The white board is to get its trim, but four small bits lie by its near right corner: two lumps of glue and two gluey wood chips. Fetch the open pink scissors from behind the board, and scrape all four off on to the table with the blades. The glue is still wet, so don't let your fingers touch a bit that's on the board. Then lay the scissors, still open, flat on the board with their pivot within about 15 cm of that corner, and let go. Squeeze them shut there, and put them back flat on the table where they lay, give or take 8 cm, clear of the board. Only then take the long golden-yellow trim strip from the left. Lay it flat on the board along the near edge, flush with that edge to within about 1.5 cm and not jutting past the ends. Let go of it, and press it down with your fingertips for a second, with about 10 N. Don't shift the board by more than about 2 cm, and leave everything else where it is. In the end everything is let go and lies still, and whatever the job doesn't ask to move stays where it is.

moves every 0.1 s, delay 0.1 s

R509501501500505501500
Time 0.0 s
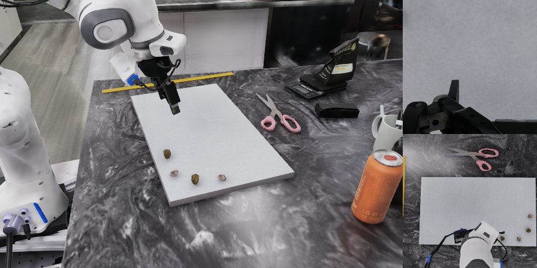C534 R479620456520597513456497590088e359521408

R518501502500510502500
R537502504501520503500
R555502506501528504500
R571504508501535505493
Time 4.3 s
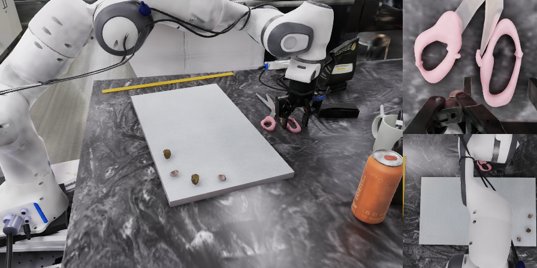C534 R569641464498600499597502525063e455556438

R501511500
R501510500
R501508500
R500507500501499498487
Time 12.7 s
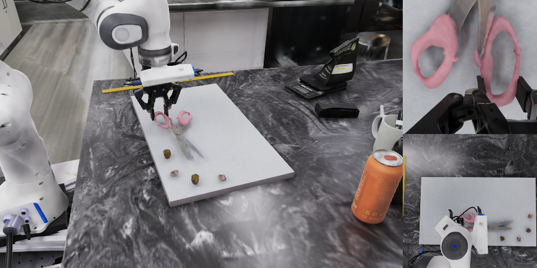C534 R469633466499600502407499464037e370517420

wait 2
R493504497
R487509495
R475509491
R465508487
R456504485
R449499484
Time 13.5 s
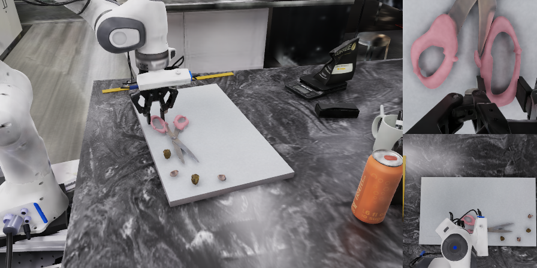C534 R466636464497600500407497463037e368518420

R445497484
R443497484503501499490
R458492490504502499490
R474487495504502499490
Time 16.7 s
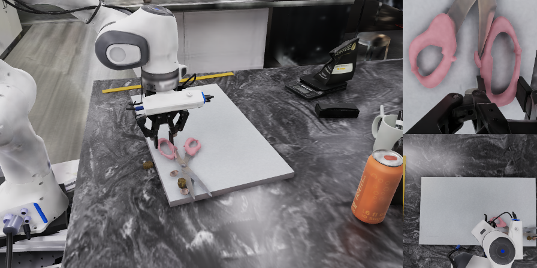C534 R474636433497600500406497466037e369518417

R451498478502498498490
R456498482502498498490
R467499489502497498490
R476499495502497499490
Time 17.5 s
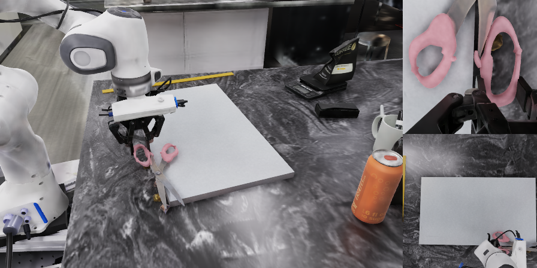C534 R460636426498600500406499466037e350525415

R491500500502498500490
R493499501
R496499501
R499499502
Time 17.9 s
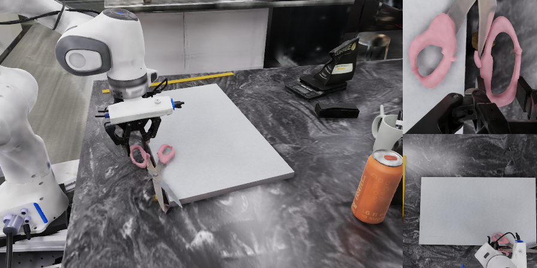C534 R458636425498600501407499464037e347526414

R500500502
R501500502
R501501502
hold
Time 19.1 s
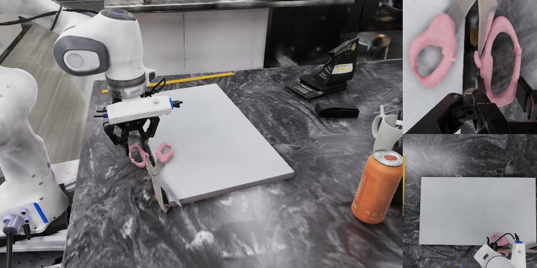C534 R457636426498600502407499464037e346527413

R503498500
R503498500
R503498500
R502499500
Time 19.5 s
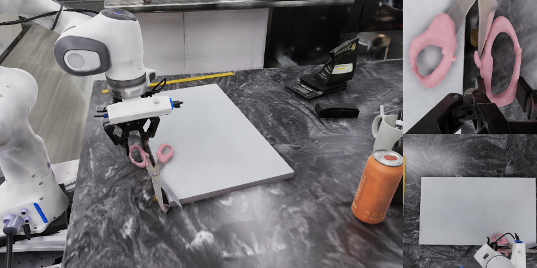C534 R458636426498600502407499464037e347526413

hold
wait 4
R505495506
R510490512
R516491516
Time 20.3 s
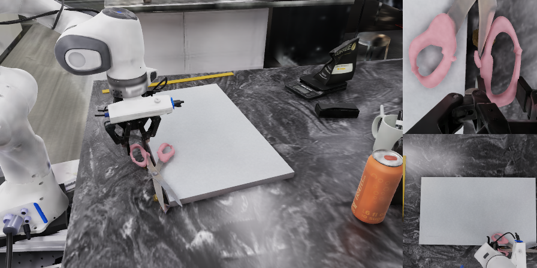C534 R459635426499600502407499464037e348526413

R520493519500501500490
R522498520499502501490
R524502521499503501490
R526505522500503500490
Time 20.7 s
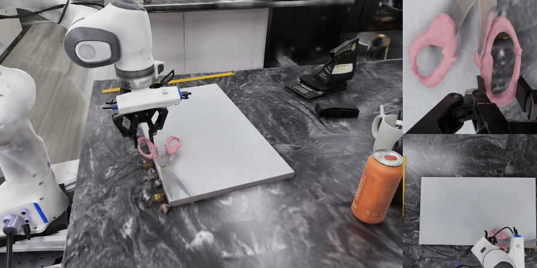C534 R464632430499600500406499465037e353523413

R526506523500503500490
R525507523501503500490
R524506522501503500490
R518508518502503500490
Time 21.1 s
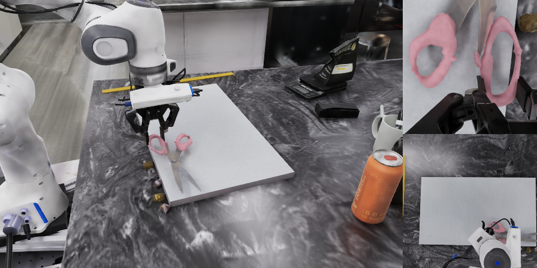C534 R470633435499600498406499467037e362520415

R513509514
R508511511
R504511509
R502509508
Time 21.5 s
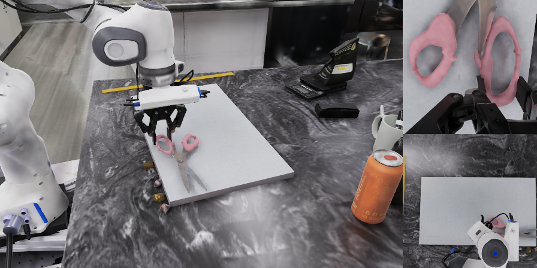C534 R474635437499600498405498469037e368518416

R501506508
R501504507502500499521
R501503507502500499521
R501503507502501499521
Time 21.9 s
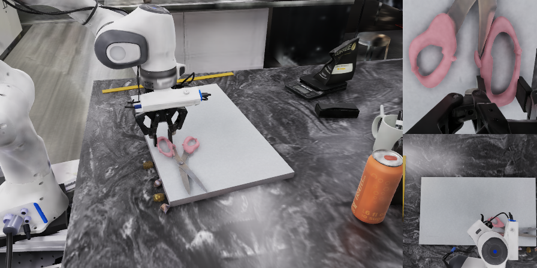C534 R474637437498600498405498469041e370517417

R500503506502500499514
R499503502
R498503499
R498502498
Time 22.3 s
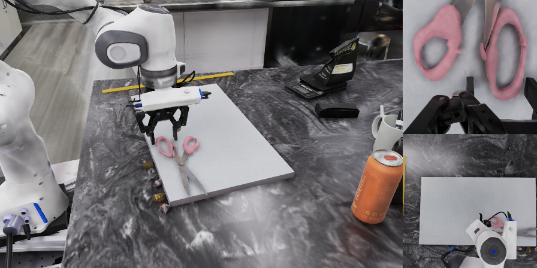C534 R475637439499600500405499469058e370517417

R498502497
R498501497
R499501498
hold
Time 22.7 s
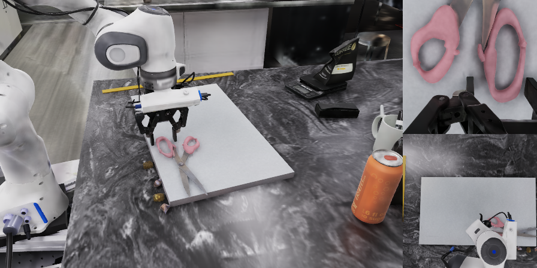C534 R475638439499600500405499470058e370517417

hold
hold
hold
R499489499
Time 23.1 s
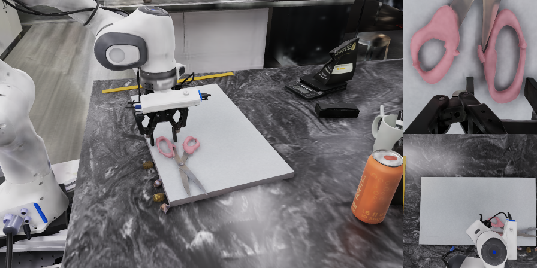C534 R475638439499600500405499469058e370517417

R500479499
R503475493500502500500
R506472487500504501500
R514477472499507502500
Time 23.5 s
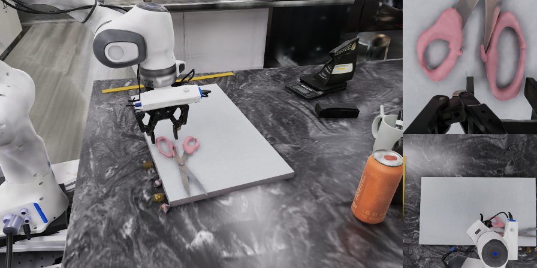C534 R476635438501600501405501469058e369518417

R522484460499510502500
R526490452499511503500
R529495449498511503500
R525498457497509504500
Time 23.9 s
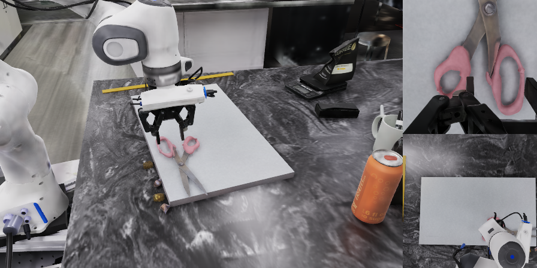C534 R481630429503600502402504479058e369518417

R521499467497506504500
R514500480497503504500
R509499487497501504500
R506499491497500503500
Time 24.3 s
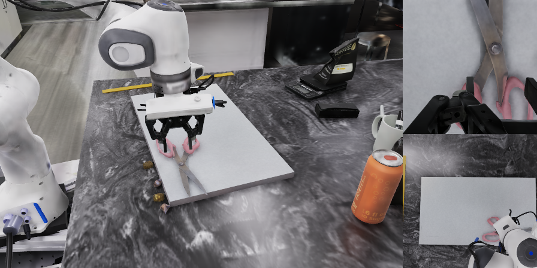C534 R486630421503600503401503486058e374517418

R504498492497500503500
R503498492497500503500
R503498492497500503500
R502498494497500503500
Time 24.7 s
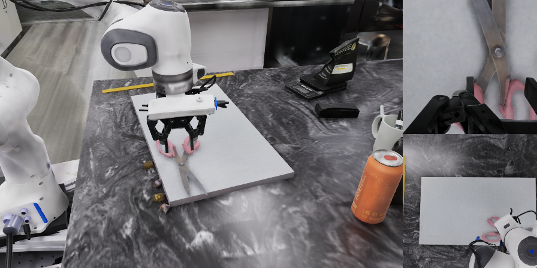C534 R487630420502600502401503486058e375516418

R501499497498500502500
hold
R499500502
R498500503
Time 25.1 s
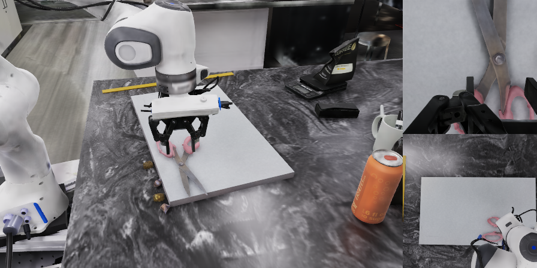C534 R488630418500600500401500485058e377516418

R499499502
R499499501
hold
hold
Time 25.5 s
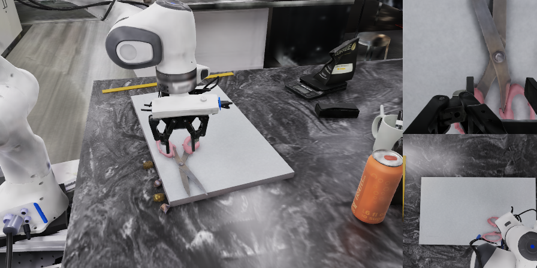C534 R487630419500600499401500485058e377516417

hold
R500504497500501500500
R501509494
R501514494
R502519495
R502519497
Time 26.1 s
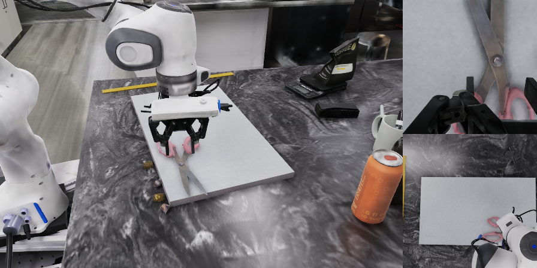C534 R487631418499600500401499487058e378516417

R503518499
R504517500
R504515500
R503512500
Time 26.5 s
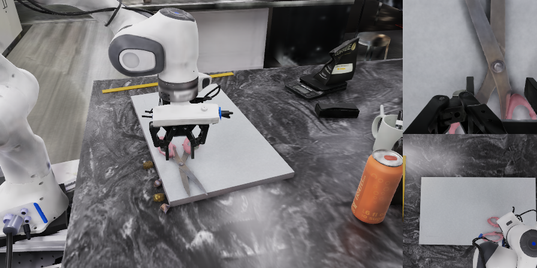C534 R487635417497600499401497487058e380516418

R503510500
R503508500501500497460
R503507500501500497460
R503507500501500497460
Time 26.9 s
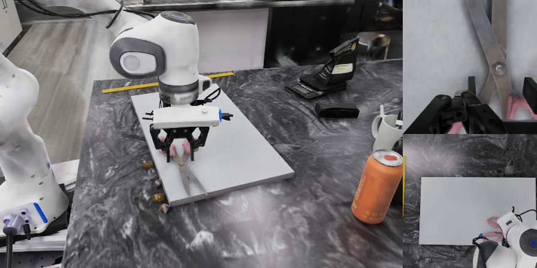C534 R487636417497600499401497487050e381516418

R503507501501500497460
R501506501500500498465
R500505501500500499473
R499505501500500499474
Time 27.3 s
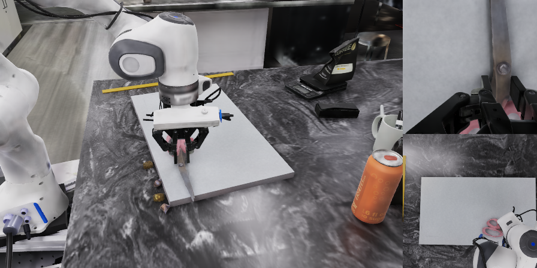C534 R488636417499600499401499487026e381516418

R499505501500500499474
R499505501
R498505501
R498505501
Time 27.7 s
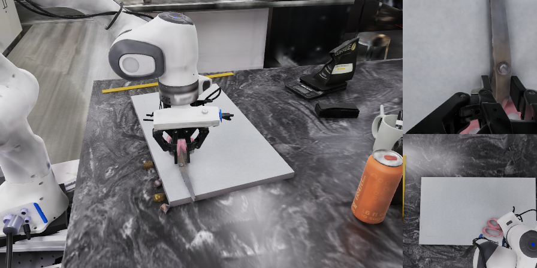C534 R488636417500600499401500487026e381516418

R498505501
R498507501
R498508501
R498508501
R497508501
R497508501
R497508501
R497508501
R497508501
R497508501
R497508501
R497498501
R497488501
R500482503500501500490
R502477506500503500490
R505476508500509500490
R506478511500513501490
R511482516501520502490
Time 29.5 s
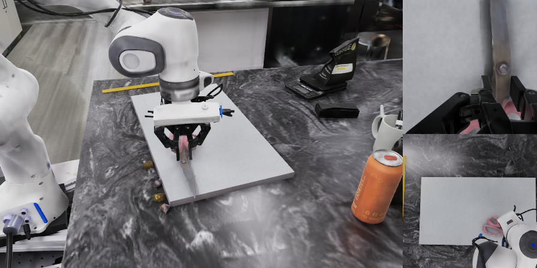C534 R490634418502600499400502492026e381516418

R515486520501525502490
R523489528501533502490
R530492534502540503490
R537493539502546503490
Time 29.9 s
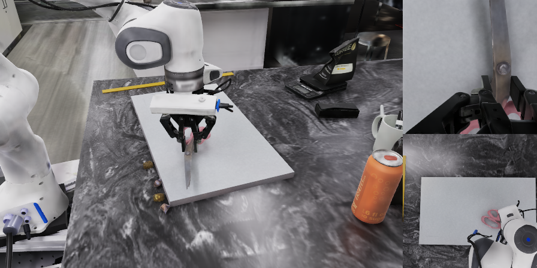C534 R494631422503600499402503518026e383516419

R542495541502550504490
R544495542502552504490
R545496542503553504490
R545496542503553504490
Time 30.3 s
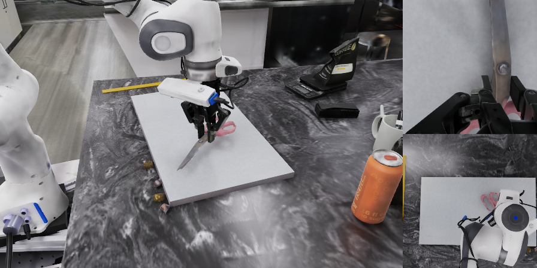C534 R505630433504600498422504562026e393516422

R545496542503554504490
R545496542503554504490
R545496543503553504490
R544497543502553504490
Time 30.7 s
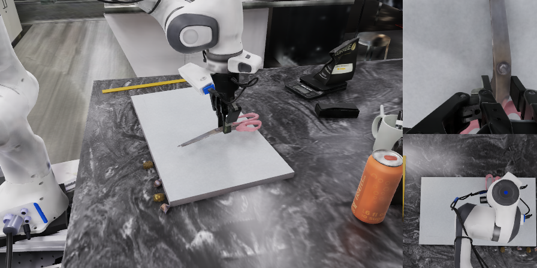C534 R517629445504600499465502594026e406518425

R544497543502553504490
R544498543502553504490
R545499542501553504490
R545499541501553505490
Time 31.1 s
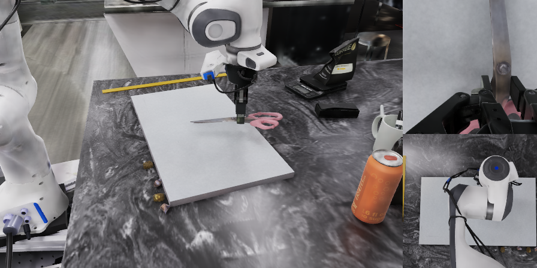C534 R529629457504600501519499598026e418522428

R545500540500553505490
R546500539500553505490
R546501539500553504490
R544501538500551504490
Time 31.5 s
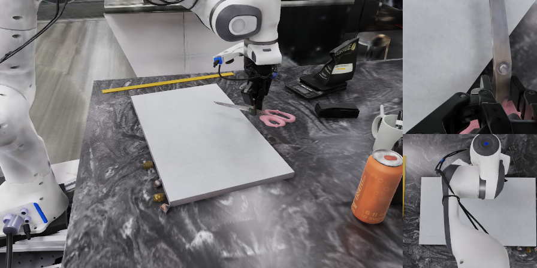C534 R542629469503600501567497574026e430529433

R542501538500550504490
R537501534501544504490
R532501530502538504490
R524502524502531505490
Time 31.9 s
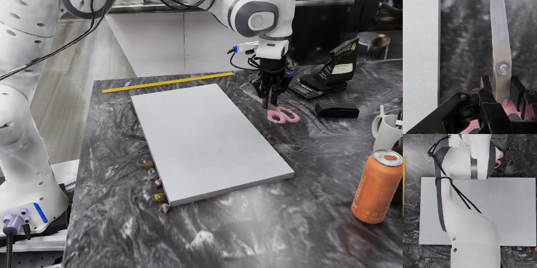C534 R553630478504600499594497535026e440538439

R517503518502525505490
R512508514502517505490
R508514513502510504490
R504518510502506504490
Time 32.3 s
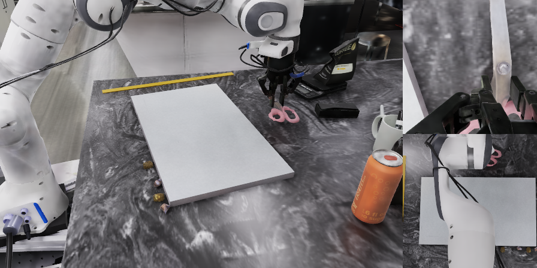C534 R559632483504600499599497512026e446545443

R500521507502503504490
R500517506502502504490
R500513506503502503490
R501510506503502502490
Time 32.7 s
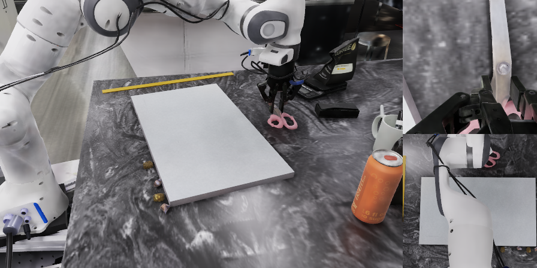C534 R559638483501600498600499510026e448549444

R502508506503502502490
R501506506503501501490
R501505506503501501490
R500504505503501502522
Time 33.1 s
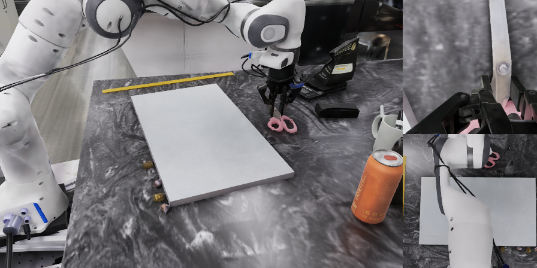C534 R560640484501600498600499510026e448549445

R499504505503501502522
R499503505503501502522
R499503505503501502514
R499503505503501502505
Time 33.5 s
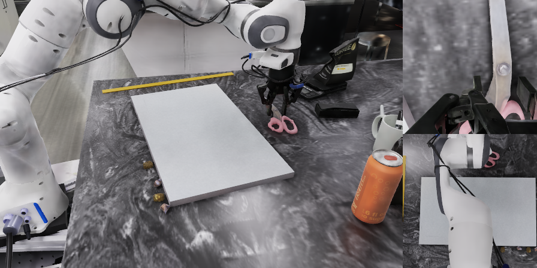C534 R560641484501600498600499509046e449550445

R500502504
R500501502
hold
hold
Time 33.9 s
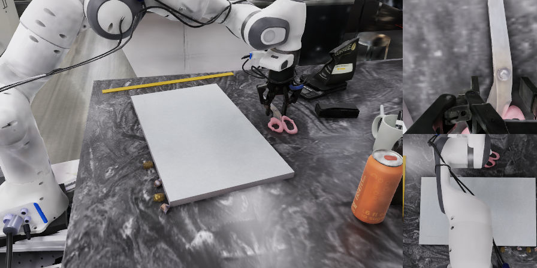C534 R560642485500600501600500508048e449550445

hold
hold
hold
R498500499
